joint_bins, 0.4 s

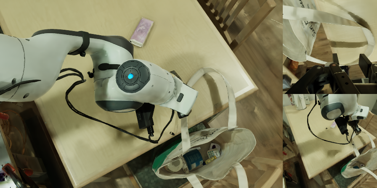R joints -10 32 -5 -108 14 169 -11, 723 -198 184, 45 -11 -88, 24 97 0, 39. Camera 486 -347 1032, 14 25 -96, 88 -47 0

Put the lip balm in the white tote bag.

128 128 128 128 128 128 128 116
